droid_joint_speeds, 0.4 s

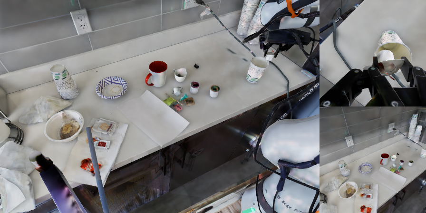R joints -59 10 23 -124 -15 142 13, 476 -366 193, 8 -17 -98, 64 77 -8, 40. Camera -22 374 747, 58 -25 -78, -39 -92 0

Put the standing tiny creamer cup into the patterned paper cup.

[0.08, 0.21, -0.04, 0.22, -0.09, -0.06, 0.06, 0.99]
